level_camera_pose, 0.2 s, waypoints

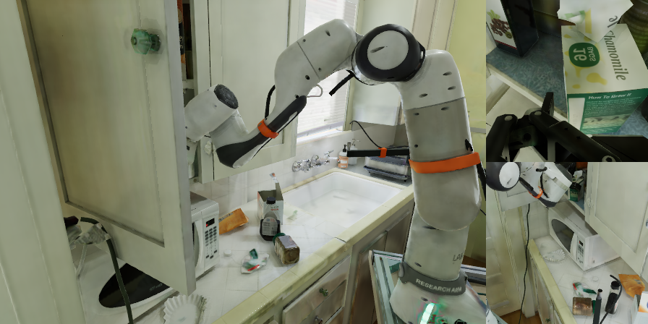R -305 247 726, -79 58 20, 25 0 97, 83. Camera 684, 0 30 95, 100 0 0
R424562431421558520525500597083

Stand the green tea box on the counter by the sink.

R420563432421558521526500597084
